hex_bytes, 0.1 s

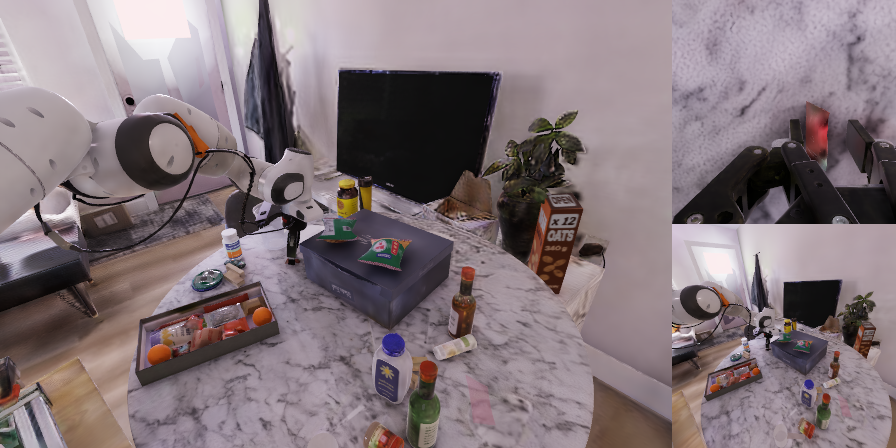R -172 573 862, -18 98 0, 0 0 100, 38. Camera 588, -3 47 88, 100 6 0

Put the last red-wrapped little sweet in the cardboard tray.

800800800800800800FEC
